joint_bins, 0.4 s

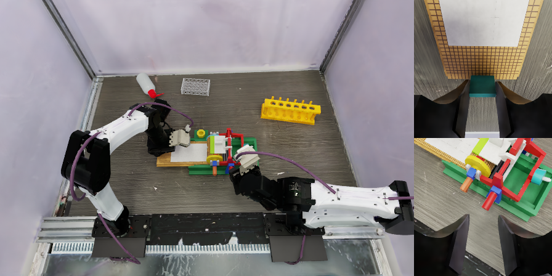R joints 79 43 34 -32 41 30, 136 -108 164, 74 44 -51, 51 -86 -1, 40. L joints -24 100 68 -55 8 65, 282 186 68, 0 -16 -99, -100 -1 0, 34. Camera -171 -29 950, 50 2 -87, -1 -100 -3

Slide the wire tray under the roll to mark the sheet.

128 128 128 128 128 128 118 122 130 130 129 126 123 88
